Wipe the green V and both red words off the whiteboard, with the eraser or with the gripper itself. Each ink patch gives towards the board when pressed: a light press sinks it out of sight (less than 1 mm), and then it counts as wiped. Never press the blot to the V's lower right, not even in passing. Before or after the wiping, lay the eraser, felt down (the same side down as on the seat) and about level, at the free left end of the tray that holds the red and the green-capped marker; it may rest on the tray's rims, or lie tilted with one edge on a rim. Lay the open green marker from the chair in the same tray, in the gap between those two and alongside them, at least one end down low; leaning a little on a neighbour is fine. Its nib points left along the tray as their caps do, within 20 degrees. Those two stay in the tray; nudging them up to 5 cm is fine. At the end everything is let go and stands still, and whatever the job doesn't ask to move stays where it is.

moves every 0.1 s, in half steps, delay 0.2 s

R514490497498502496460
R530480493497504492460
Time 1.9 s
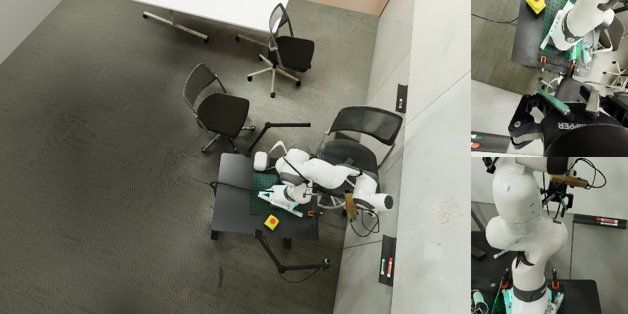C565 R664881349475594522491475596088e572781370

R553464487495508484460
R575450486492512479460
R599432483492516473460
R615420484489518469460
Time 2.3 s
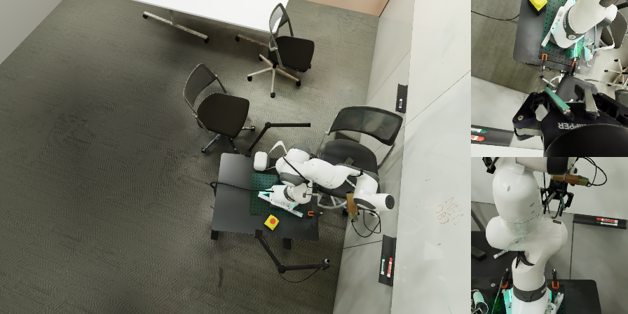C565 R668879347480596521492477597062e572781370

R631410481489520465460
R643404480487522463461
R649402477489524461470
R653402477489524461479
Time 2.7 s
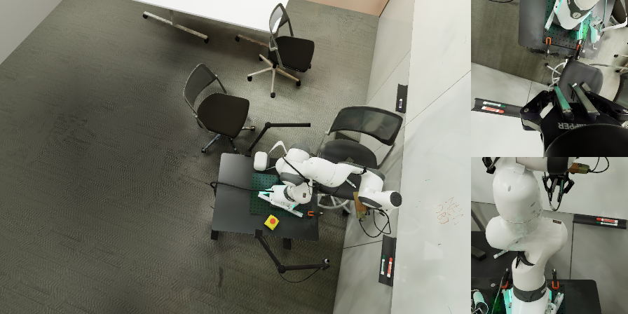C565 R683867343498599516496484599026e573781370

R652402475489524461488
R652402475489524461500
R652404475489522461500
R654404475489522463500
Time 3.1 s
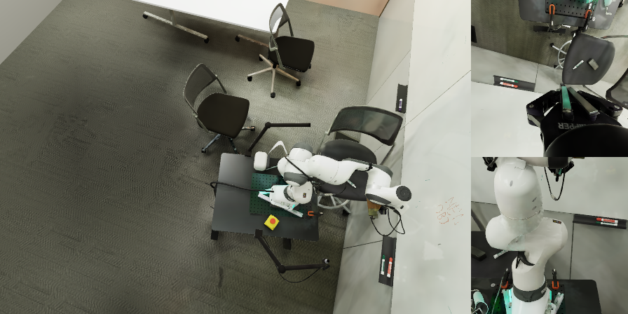C565 R704853338520598507504492600001e576779370

R654404475489522463500
R656404475489522461500
R654406473489522461500
R652408469489524463500
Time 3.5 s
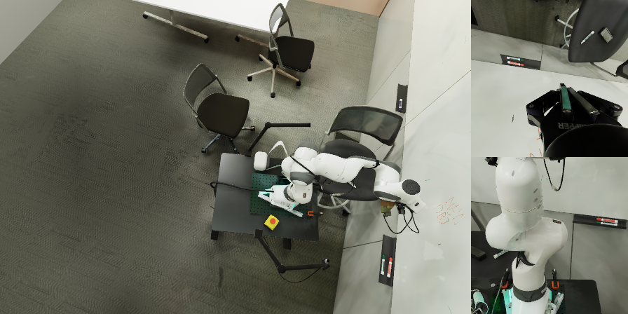C565 R725838334541591497513497599001e584778370

R640414468487522467500
R629422465487520469500
R612434466488518475500
R596444470490516477500
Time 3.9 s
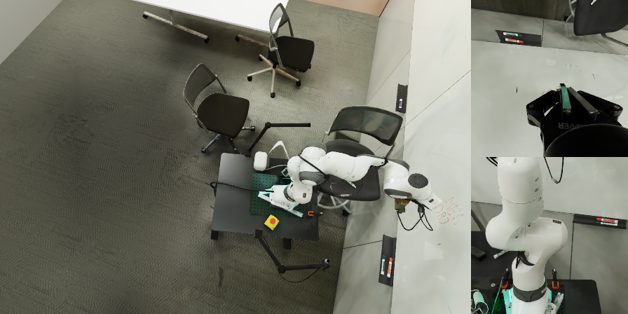C565 R746823331558581488523498597001e593776370

R574458474492514483500
R558468479493510487500
R539482485495508492500
R523490488498506496500
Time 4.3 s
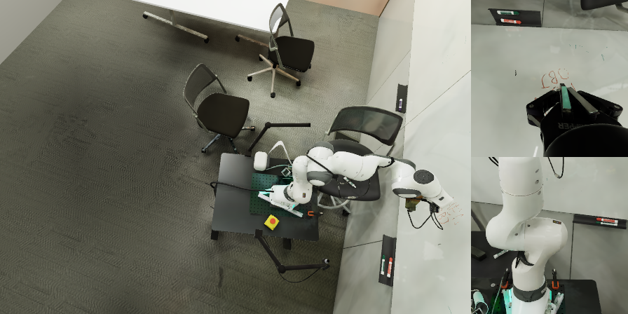C565 R758815328566573481529499596001e601776370

R515496491
R509498491
R507498493
R507500493
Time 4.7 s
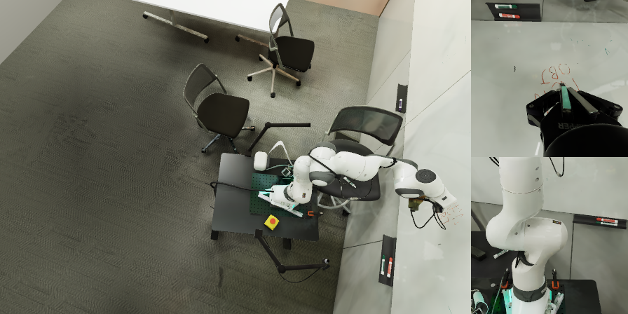C565 R761814327567571479531499595001e604776370

R508500495
R506500496
R504500498
hold
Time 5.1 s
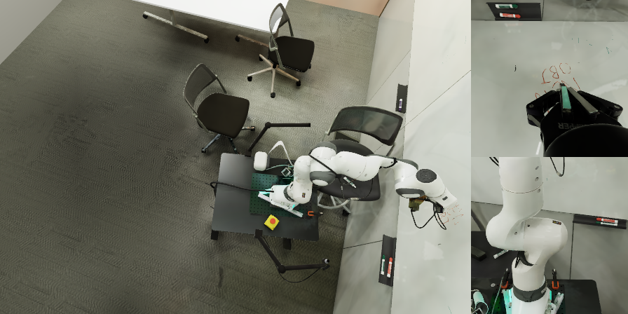C565 R762813327567571478532499595001e604776370

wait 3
R512506497
R525512492
R537518489
R545520486
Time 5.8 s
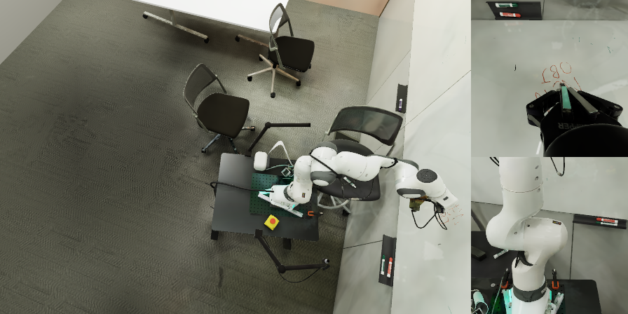C565 R763814326567571478532500595001e606776370

R541516486
R533510489
R527502492
R522498494
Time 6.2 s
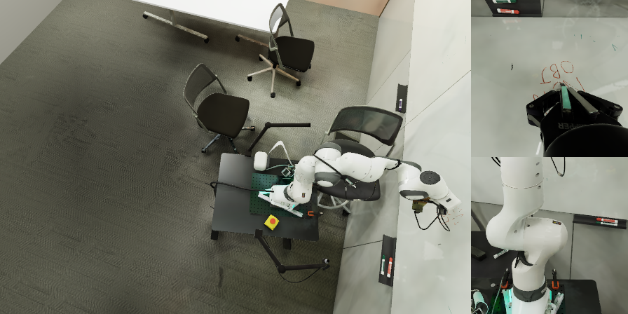C565 R768816325567571477532500595001e611776369

R520496494
R520498494
R514500495
R510502497
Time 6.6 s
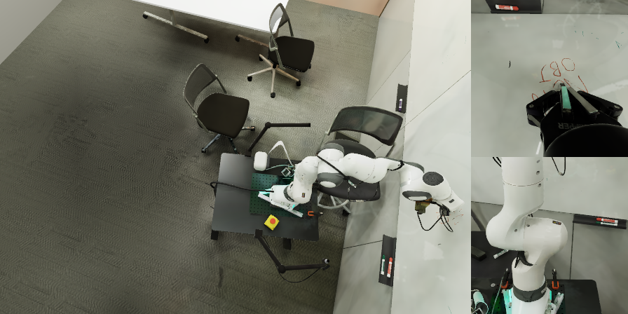C565 R771816324567571477532501595001e614777368

R506502497
R506502497
R506502497
R506502497
R506502497
R506502497
R492510503
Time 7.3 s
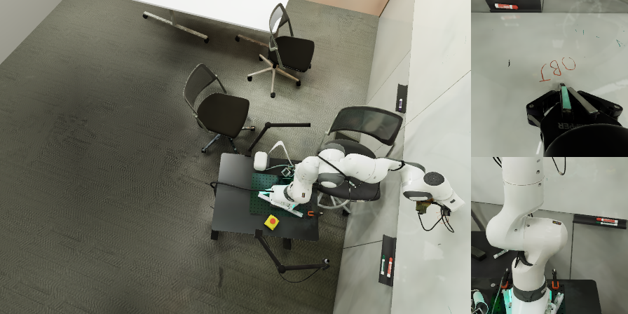C565 R772816324567570477532500595001e615777368

R479518508
R471538513
R464558519
R466578521
R470588525
R478576520
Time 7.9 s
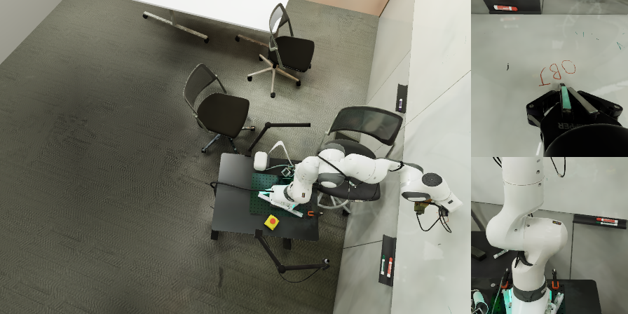C565 R771821324567571477532500595001e615777368

R487562517
R497540510
R501526508
R503514506
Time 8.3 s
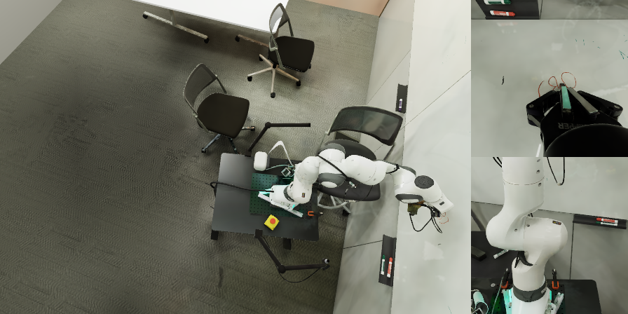C565 R771831325567571478532499595001e615777368

R504508504
R506502501
R510500501
R508498501
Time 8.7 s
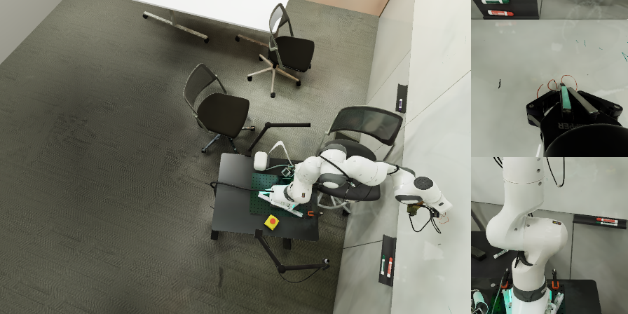C565 R772834325567571478532499595001e617778368

R508498501
R508498501
R508498501
R508498501
R508498501
R508498501
R508498501
R495498514
R484498529
R471504559
R457510586502498500500
R462530620510498503500
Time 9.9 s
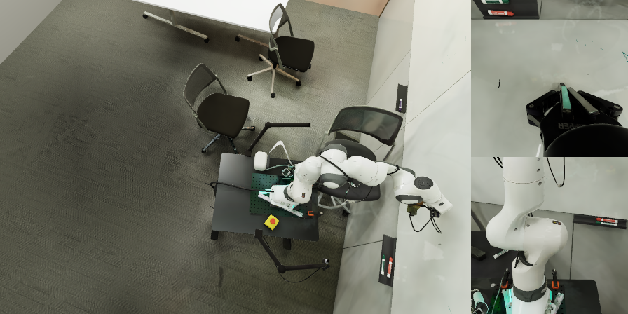C565 R772834326567571477532500595001e617778368

R470546639518498504500
R489564653523498506500
R506578658527498508500
R518584659529498510500
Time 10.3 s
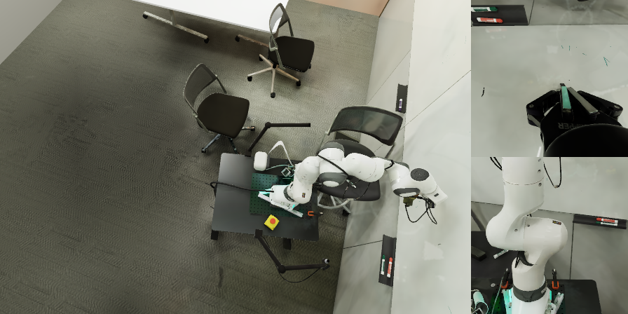C565 R772837342566573482532495595001e616777370

R527586656531498509500
R532578642529498508500
R537568629527498506500
R543556603520498504500
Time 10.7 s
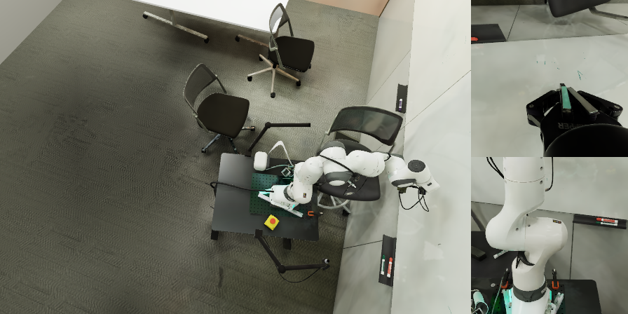C565 R775849365563577493531483594001e621778371

R549548582516500503500
R553540556510500501500
R558534541506500499500
R550524526
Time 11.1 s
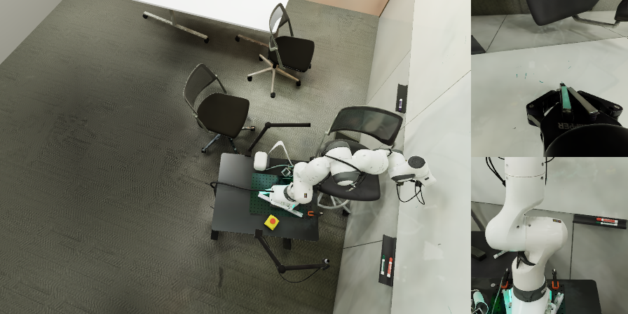C565 R781859379561579501531475592001e629781373

R542514519
R531506511
R523498508
R519496506
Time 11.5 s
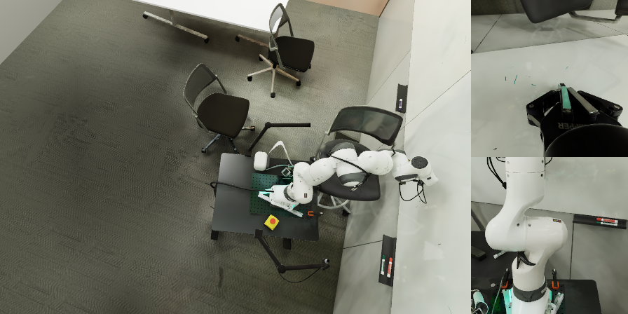C565 R789863382561579503531473591001e637784373

R514496505
R508498503
R508496503
R508496503
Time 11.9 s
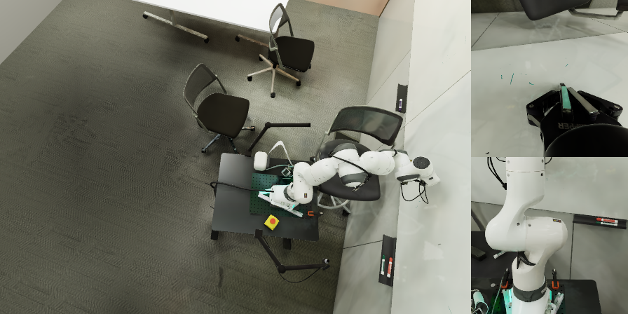C565 R791863382561579503531473591001e639786373

R508496503
R508496503
R508496503
R508496503
R508496503
R493500509
R477504516
R450516528498496502540
R425526541496492504540
R397548561491480509540
R378560577487470513540
R369576591481456518540
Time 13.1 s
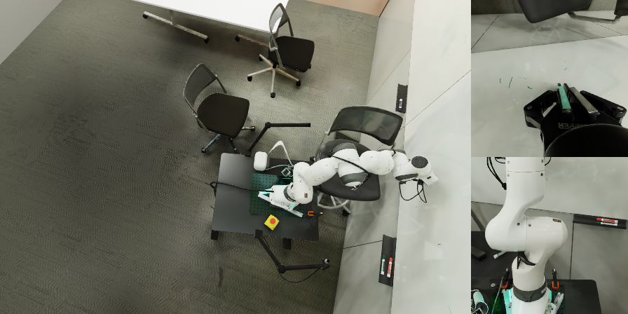C565 R789866385560580504529473592017e639785373

R370586599480448522540
R373594605478442524540
R373600605478440526540
R375602605476438528533
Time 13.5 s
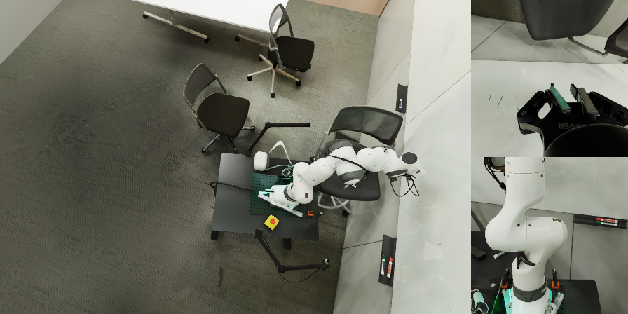C565 R776878399552585509512482598051e635784375

R378602605476438528525
R384604604476438528516
R388606602476438528508
R390608600474436528500
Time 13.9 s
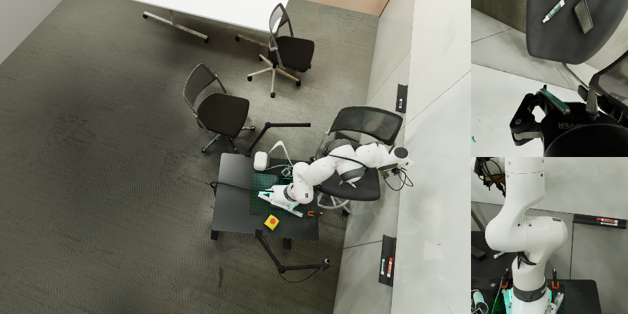C565 R761893416538592513485492599084e636784378

R392608598474436528500
R396606597474436526500
R402604599474436526500
R414610594474438526500
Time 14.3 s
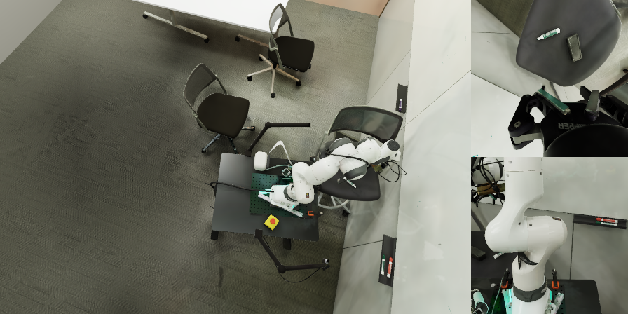C565 R746910432521597512457498590088e641787382

R425618591476442524500
R446624571482454520500
R462626553485462515500
R478614530487474511500
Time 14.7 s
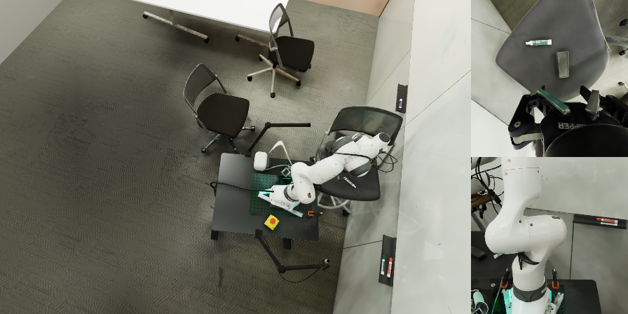C565 R732927447506600506433500574088e649794388

R489600513489482507500
R498574502492488503500
R500552500494490499500
R500522496496492496500
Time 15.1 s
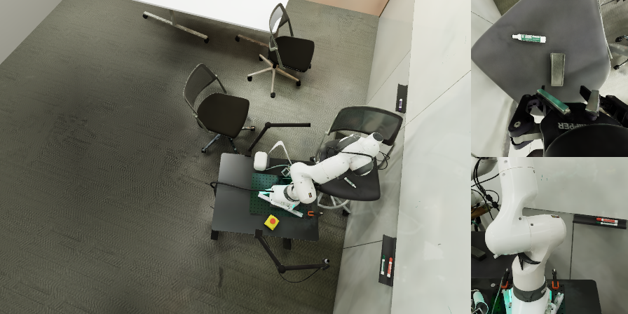C565 R728944453499600502425498567088e659804393

R494500495496492496500
R494490495496494496500
R494488495496494496500
R493488493496494496500
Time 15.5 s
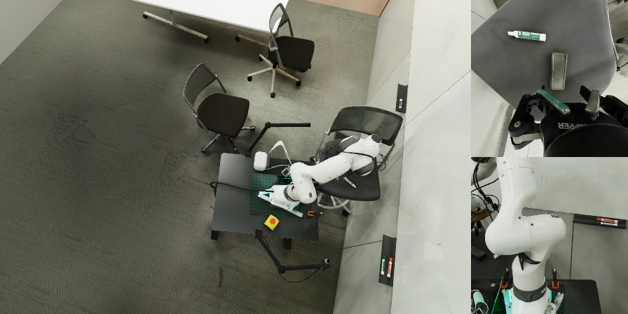C565 R728950453498600502425498566088e661808394

R491488493496494496500
R491488493496494496500
R491488493496494496500
R491488493496496498500
R491492491
R491496491
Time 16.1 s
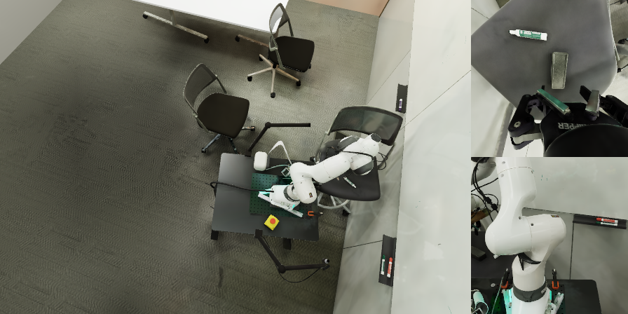C565 R728949453500600501423500564088e661807395

R493498491
R496500494
hold
hold
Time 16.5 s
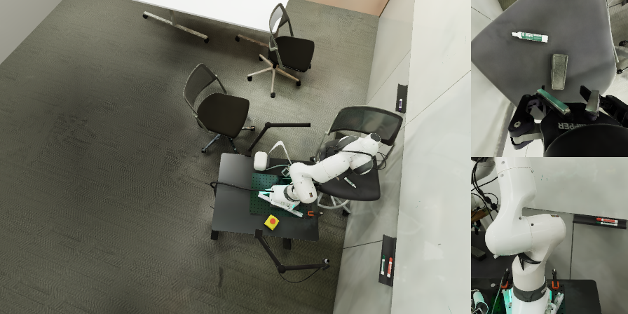C565 R728948452500600500423500564088e660806395

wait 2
R498522498500502500493
R496542494500504500493
R491570491500506500495
R493596491502508500500
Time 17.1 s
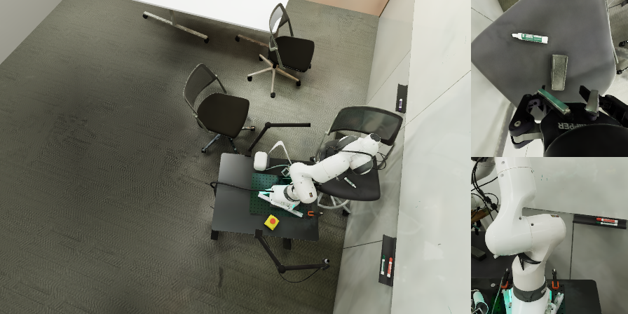C565 R727948451500600499423500564084e660806395

R496606496502508498500
R498606502502508498500
R503590508502506498500
R509574515502506498500
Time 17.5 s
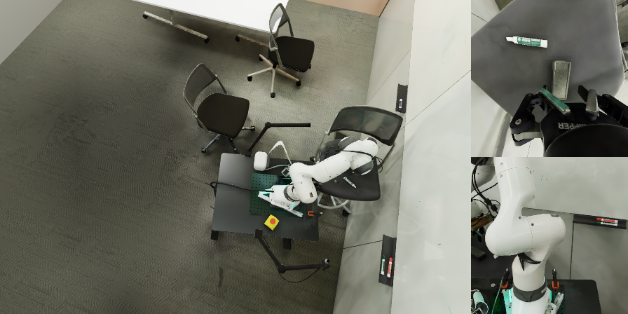C565 R725959448499600499424500565081e663810396

R513546515502506496500
R513524515502506496500
R513514513502504496500
R513510513
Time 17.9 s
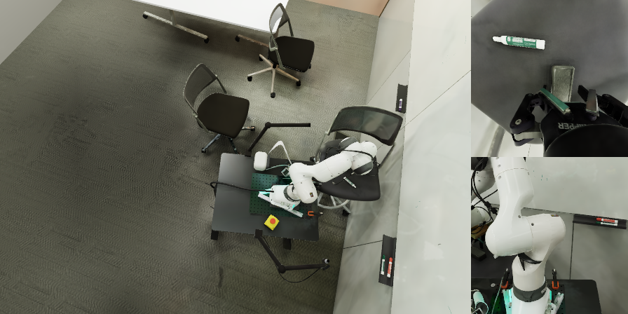C565 R723967447498600499424499566081e666815398

R513510513
R513510513
R513510513
R511510511
R509512507
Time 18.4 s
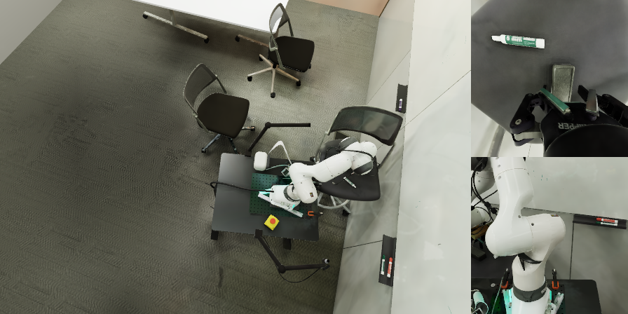C565 R723968448499600499425500566081e666816399

R506510505
R504508502
hold
hold
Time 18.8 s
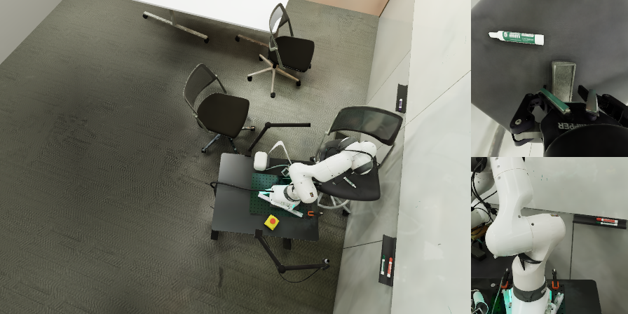C565 R724969449500600500425500567081e666817399

hold
R498496500
R498496498
R498496498
R498496498
R498496498
R498496498
R498496498
R498496498
R498496498
R498496498
R498496498
R498496498
R496498498
R496498498
R496500498
R496500498
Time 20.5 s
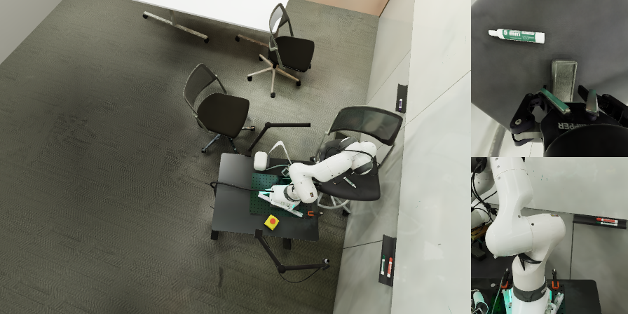C565 R725969449500600500426500567081e666817399

R496500498500500500460
R496500498500500500460
R498498498500500500460
R498498500500500500460
R500498500500500500460
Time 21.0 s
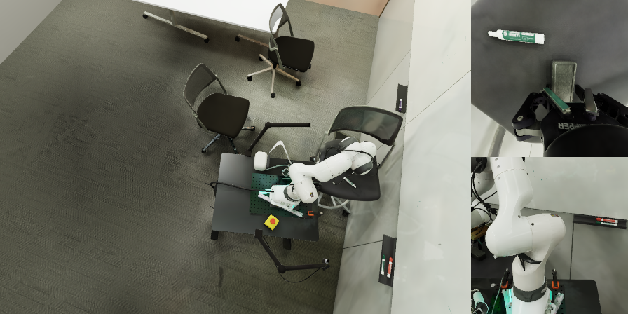C565 R725969449500600500426500567064e666817399

R500500500500500500460
R500502500500500500460
R500502500500500500460
hold
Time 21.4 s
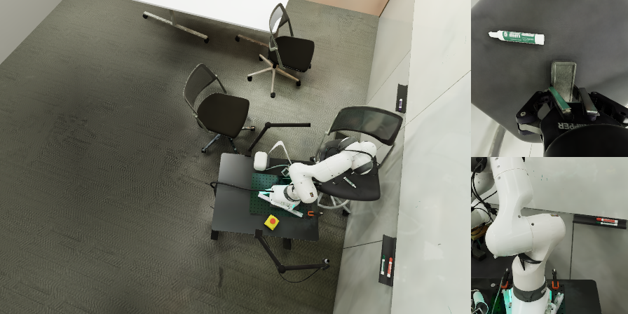C565 R724969449500600499426500567050e666817399

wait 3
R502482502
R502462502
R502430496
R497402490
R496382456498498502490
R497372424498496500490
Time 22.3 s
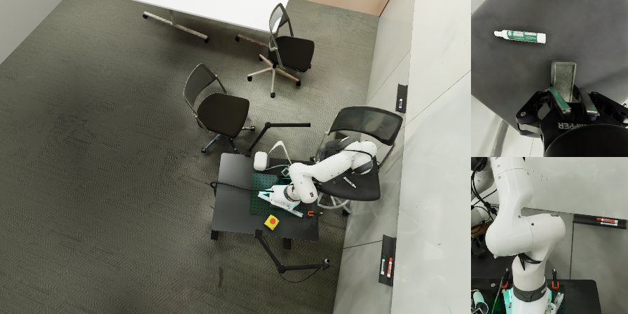C565 R726965449502600500425501567050e664814398

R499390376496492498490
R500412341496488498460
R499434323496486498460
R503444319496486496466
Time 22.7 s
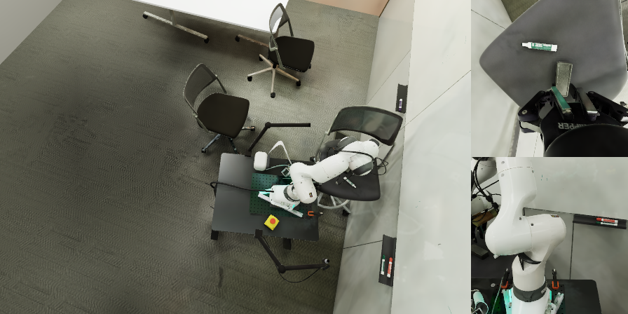C565 R729948439505600498424505565038e658803392

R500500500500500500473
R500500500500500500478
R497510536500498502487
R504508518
